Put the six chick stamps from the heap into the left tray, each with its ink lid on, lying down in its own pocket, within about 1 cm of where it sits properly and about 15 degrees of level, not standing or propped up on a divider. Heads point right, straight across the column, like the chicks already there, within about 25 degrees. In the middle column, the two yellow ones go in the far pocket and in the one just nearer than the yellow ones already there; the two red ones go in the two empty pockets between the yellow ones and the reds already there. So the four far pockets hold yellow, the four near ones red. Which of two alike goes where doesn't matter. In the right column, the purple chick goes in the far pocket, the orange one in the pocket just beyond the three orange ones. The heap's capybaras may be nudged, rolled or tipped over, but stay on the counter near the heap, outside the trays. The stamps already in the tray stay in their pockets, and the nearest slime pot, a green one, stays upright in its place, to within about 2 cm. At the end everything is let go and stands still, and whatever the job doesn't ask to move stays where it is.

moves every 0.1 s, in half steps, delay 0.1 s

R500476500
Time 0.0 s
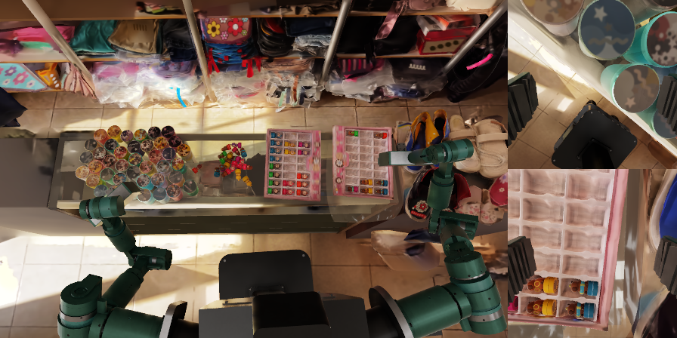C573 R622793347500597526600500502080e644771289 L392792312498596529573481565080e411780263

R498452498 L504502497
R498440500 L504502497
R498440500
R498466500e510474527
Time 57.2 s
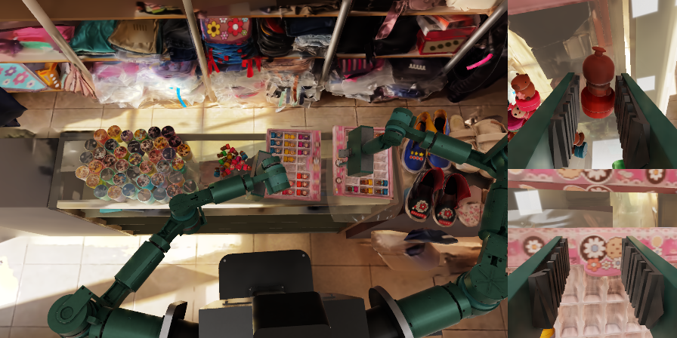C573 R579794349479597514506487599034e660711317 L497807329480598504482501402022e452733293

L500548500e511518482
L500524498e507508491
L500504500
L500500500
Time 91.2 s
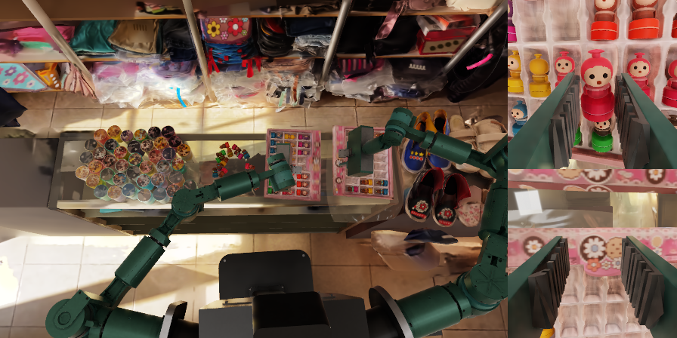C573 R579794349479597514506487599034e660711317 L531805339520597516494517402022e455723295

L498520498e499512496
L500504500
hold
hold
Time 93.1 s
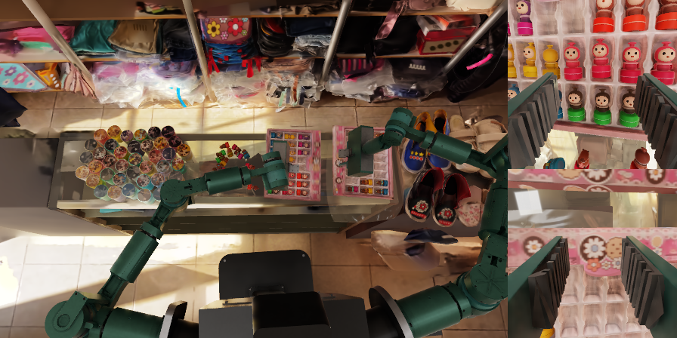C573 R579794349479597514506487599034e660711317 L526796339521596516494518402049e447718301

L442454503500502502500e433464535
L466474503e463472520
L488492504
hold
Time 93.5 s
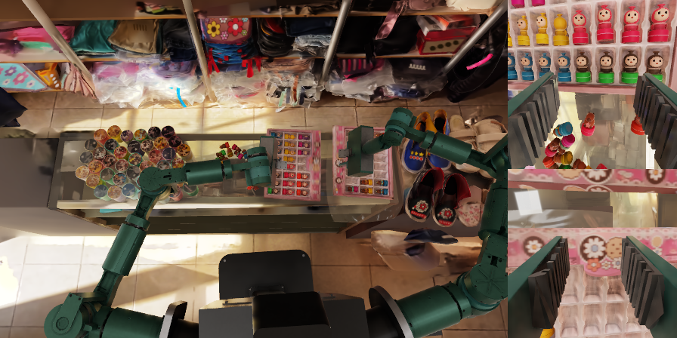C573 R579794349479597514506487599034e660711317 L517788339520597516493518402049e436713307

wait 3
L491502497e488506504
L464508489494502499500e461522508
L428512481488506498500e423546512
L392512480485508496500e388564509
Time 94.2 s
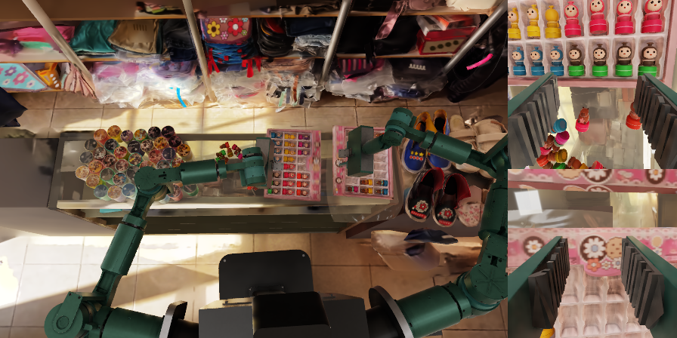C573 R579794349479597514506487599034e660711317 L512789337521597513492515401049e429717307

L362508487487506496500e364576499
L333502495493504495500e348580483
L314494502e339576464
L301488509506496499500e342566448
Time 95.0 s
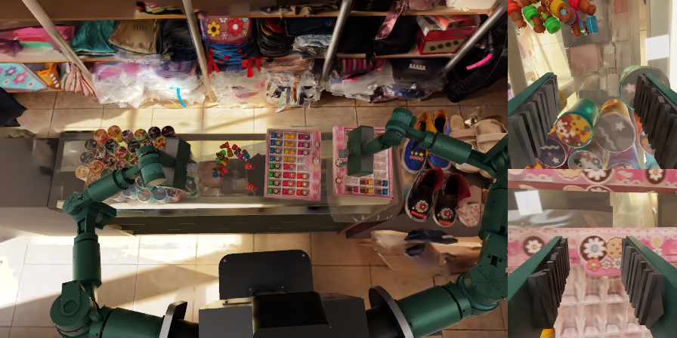C573 R579794349479597514506487599034e660711317 L443786336520597514490516402049e374741295

L465498499e477506485
L494500499
hold
hold
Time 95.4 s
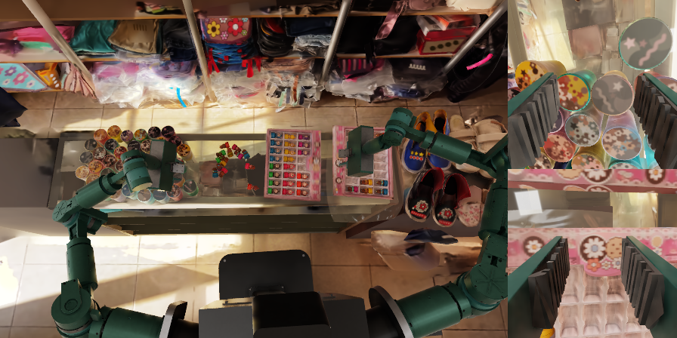C573 R579794349479597514506487599034e659711317 L435785335519597517492519402049e368742291

hold
R490500504e491502505
R470504515500502500500e468510513
R440510528502504500500e439520524
R410514534504504499500e410530530
R384516532504502499500e385536528
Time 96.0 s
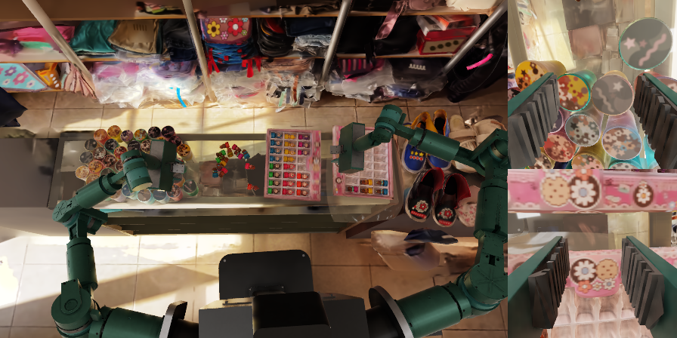C573 R570796354479597515508486599034e650714320 L435785335519597517492519402049e368742291

R362518521504504499500e364538523
R347520504502506498500e348538511
R339522482498506498500e338538497
R338524458496506499500e335534479
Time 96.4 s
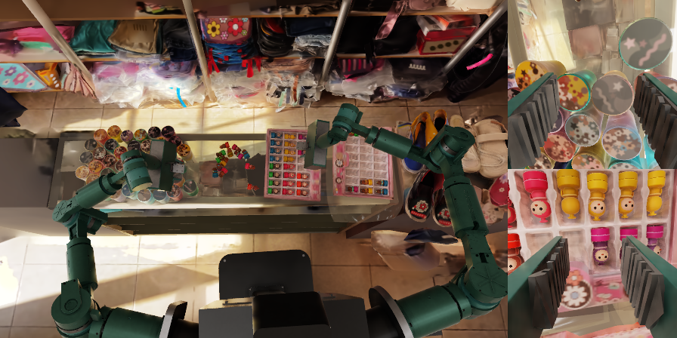C573 R541800358481597518513484598034e622721324 L435785335519597517492519402049e368742291

R346524435493506497500e339528464
R360522417491504493500e347520451
R376522406491502493500e360512443
R398518401491502493500e384506441
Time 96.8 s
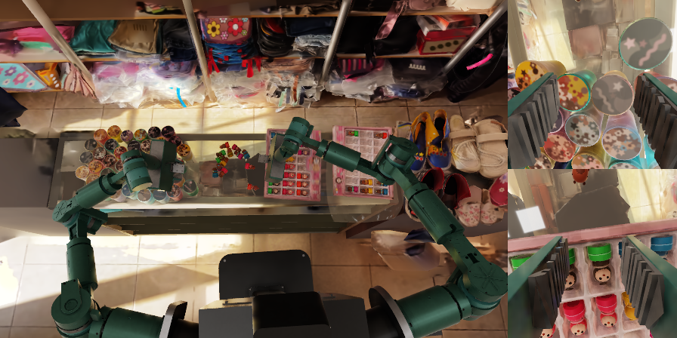C573 R511805345485598514517489598034e590727317 L435785335519597517492519402049e368742291

R423512411493502493500e406502444
R444508428493500495500e430500454
R469504454e459498472
R487502482e482498489
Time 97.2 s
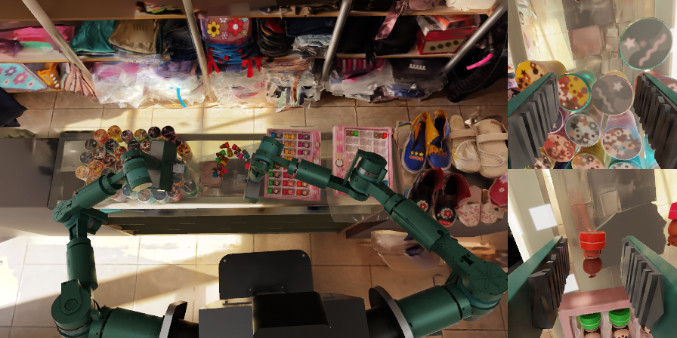C573 R496807328489599509517493598034e572727307 L435785335519597517492519402049e368742291

hold
hold
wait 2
R499504504500502498500
R495506509
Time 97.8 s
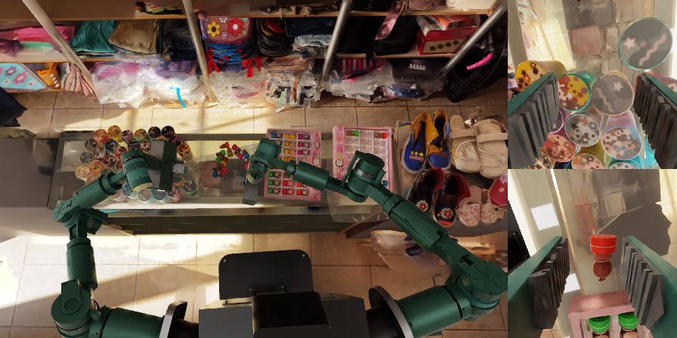C573 R496808327490599508518494598034e571727306 L435785335519597517492519402049e368742291

R491504509
R492504511
R495504507
R498506502
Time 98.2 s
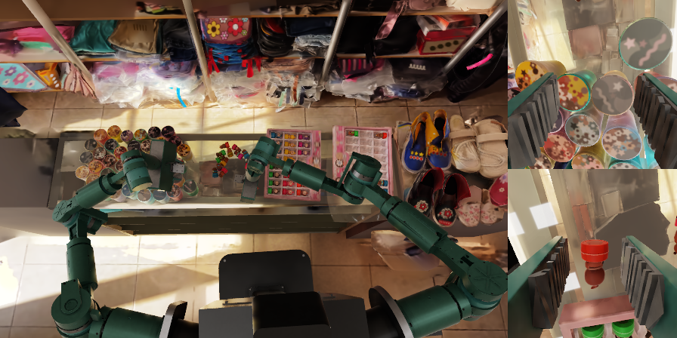C573 R495809329491599508518494598034e568726304 L435785335519597517492519402049e368742291

R500508500
R500508500
R500508500
R500508500
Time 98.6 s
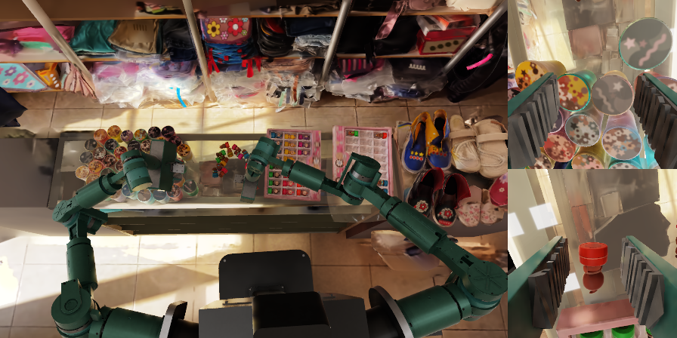C573 R495810329491599508519493598034e568726304 L435785335519597517492519402049e368742291

R500508500
R500506500
R500506500
R498506500
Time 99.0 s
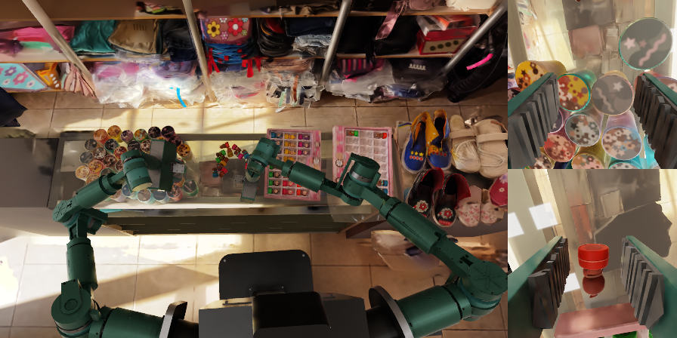C573 R495812329491599508519493598034e568727303 L435785335519597517492519402049e368742291

R498504500
R500504500
R500504502
R500504500
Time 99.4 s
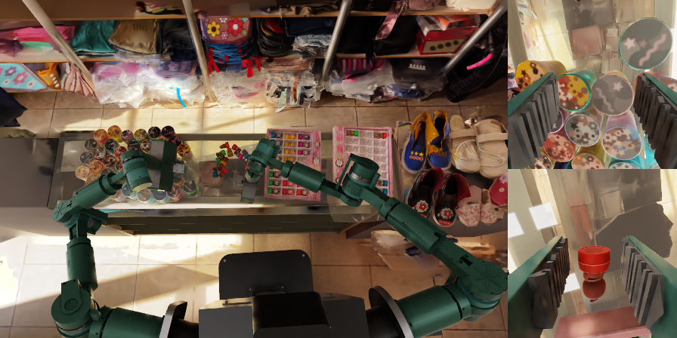C573 R494813330491599508519493598034e567727303 L435785335519597517492519402049e368742291

R500506500
R500506500
R500504500
R500504500
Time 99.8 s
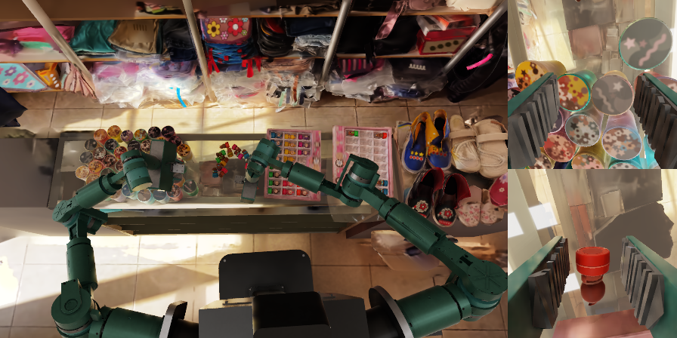C573 R495814330491599508519493598034e567727303 L435785335519597517492519402049e368742291

R500504500
Re493506493
Re493504493
hold
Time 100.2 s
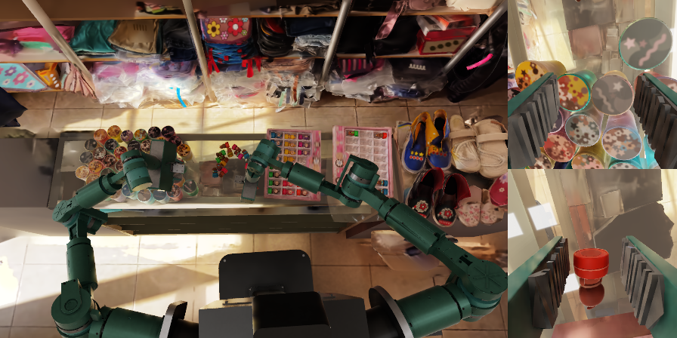C573 R495815330491599509519493598034e567728302 L435785335519597517492519402049e368742291

hold
hold
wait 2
R500498500500500498493
R500498500500500498493
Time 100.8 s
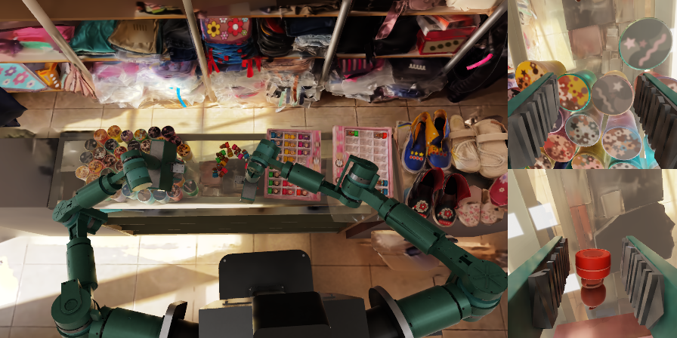C573 R494815330491599508519494598032e567728302 L435785335519597517492519402049e368742291

R498498500500500500487
R500498500500500500489
R500500500500500500495
R500500500500500500495
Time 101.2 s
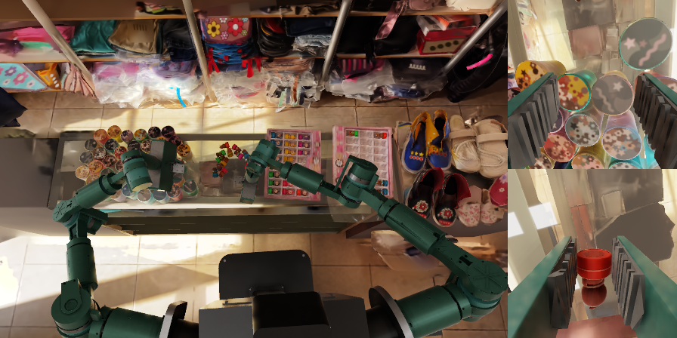C573 R494814329491599508518493598023e566728302 L435785335519597517492519402049e368742291

R500500500500500500495
R500488500500500500505
R500478498
R504450499
R510424502
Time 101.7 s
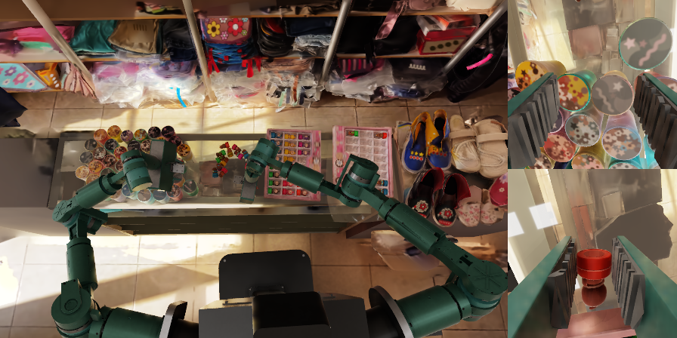C573 R494811329491599508518494598023e569727304 L435785335519597517492519402049e368742291

R528432514502496516500
R544450522503492532500
R563464527499494535500
R558460523500494536500
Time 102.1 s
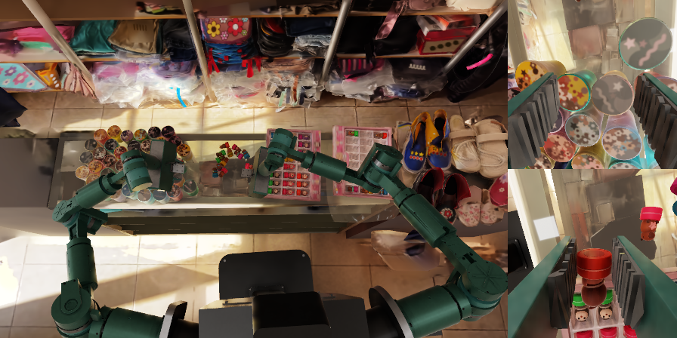C573 R500797331476597509515495599023e585729314 L435785335519597517492519402049e368742291

R535478515501496520500
R513496506
hold
hold
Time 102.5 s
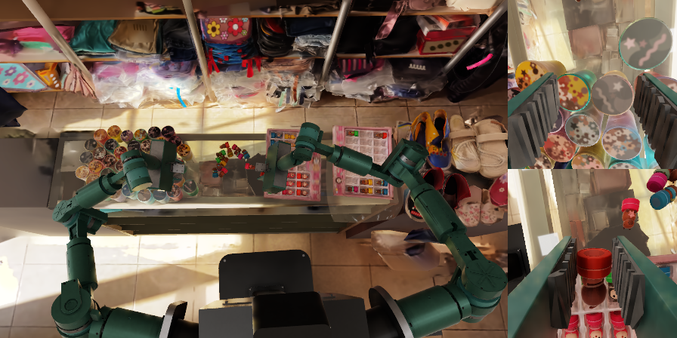C573 R506793334464593508514497599023e602734318 L435785335519597517492519402049e368742291

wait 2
R504506499496498503500e510510498
R514516500492496511500e536532494
R531526503485494521500e569558487
R553534514484492529500e595576475
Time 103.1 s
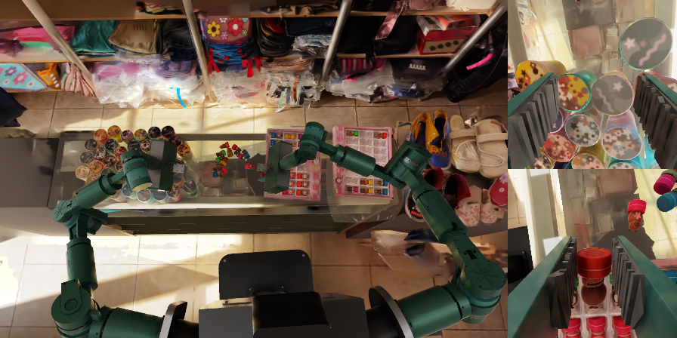C573 R507795334458591503510501599023e607738317 L435785335519597517492519402049e368742291

R573534529489494532500e616582462
R594532544497500533500e622574453
R605526552507502529500e623562445
R607522552511504521500e609544447
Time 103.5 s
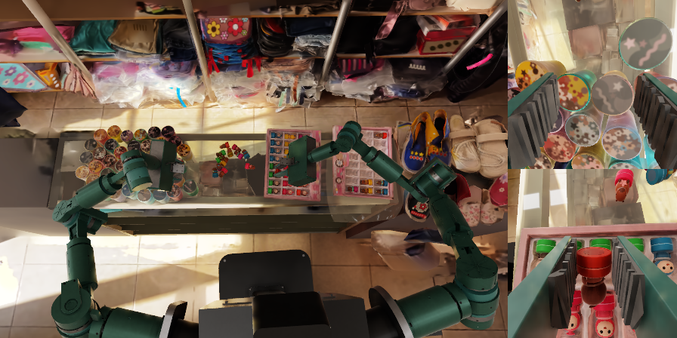C573 R523800341438579497505507600023e628753309 L435785335519597517492519402049e368742291

R594516542512504514500e586528454
R561510525509502509500e554516469
R524504508e522504488
R504500501
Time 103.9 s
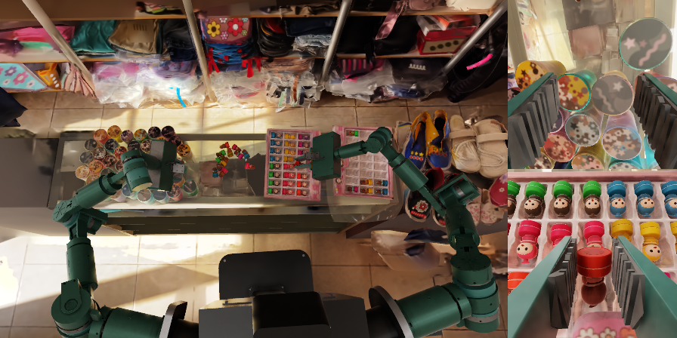C573 R539803348431573504506500600023e644759301 L435785335519597517492519402049e368742291

hold
hold
hold
R500506498
R499512496
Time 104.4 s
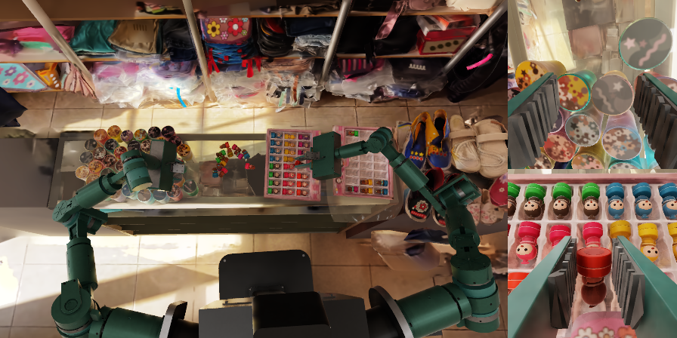C573 R539803348431572504506500600023e645759301 L435785335519597517492519402049e368742291

R499514496
R500514498
R500512498
R500510498500498500500
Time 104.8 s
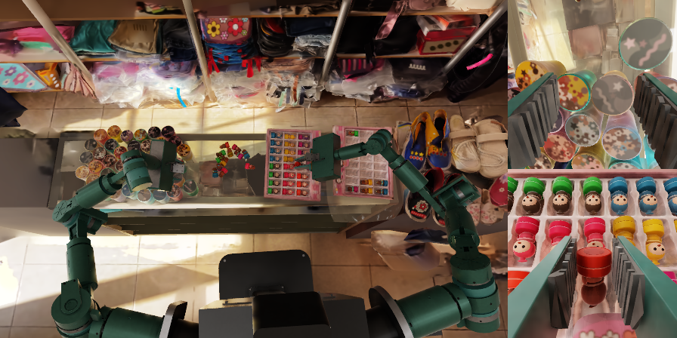C573 R539805348431572505506499600023e645759300 L435785335519597517492519402049e368742291

R500508498
R502506498
R504504499
R506504499
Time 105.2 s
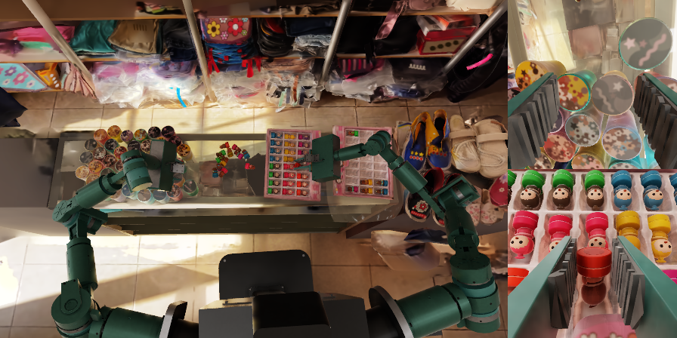C573 R539807347431572504505499600023e644760300 L435785335519597517492519402049e368742291

R506504499
R504504499
R504504499
R504504499
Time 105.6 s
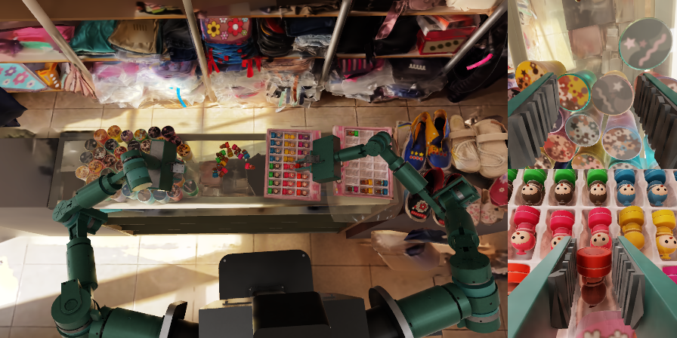C573 R540808347431572504505499600023e645760299 L435785335519597517492519402049e368742291

R504502499
R504500501
R506500501
R506500499
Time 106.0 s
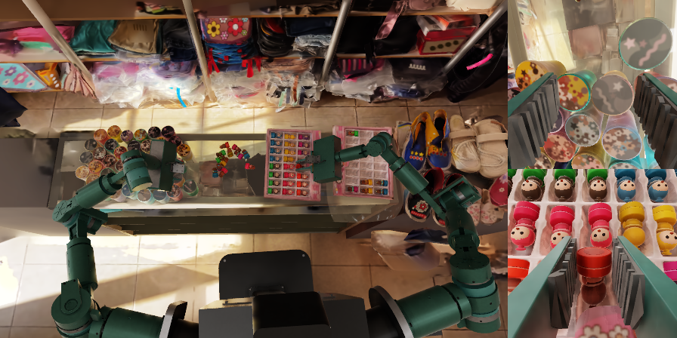C573 R540808347431572504505500600023e646760299 L435785335519597517492519402049e368742291

R506502499
R506502499
R504500501
R504502501
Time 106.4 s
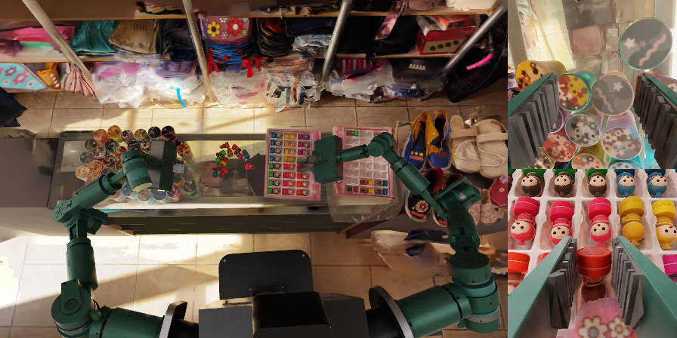C573 R542808347431572504505500600023e647760299 L435785335519597517492519402049e368742291

hold
hold
hold
hold
R500500500500500500514
